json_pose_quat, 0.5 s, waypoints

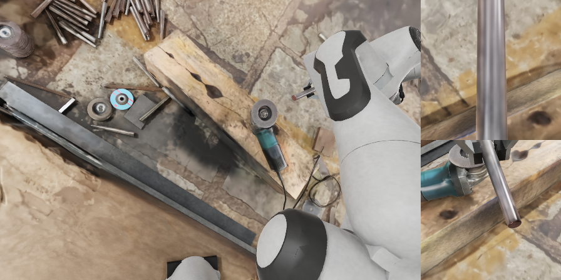R 634 -77 325, -10 57 -82, 98 19 0, 49. L 604 70 316, -4 10 -99, -93 -38 0, 16. Camera 390 542 883, 10 -24 -96, -3 -97 24
{"right": {"position": [0.634, -0.077, 0.325], "rotation": [0.231, -0.608, -0.734, -0.193], "gripper": 0.049}, "left": {"position": [0.604, 0.070, 0.316], "rotation": [0.033, -0.829, 0.556, 0.045], "gripper": 0.016}}

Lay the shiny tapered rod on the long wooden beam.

{"right": {"position": [0.641, -0.125, 0.344], "rotation": [0.233, -0.607, -0.736, -0.191]}, "left": {"position": [0.605, 0.131, 0.326], "rotation": [0.021, -0.919, 0.390, 0.049], "gripper": 0.000}}
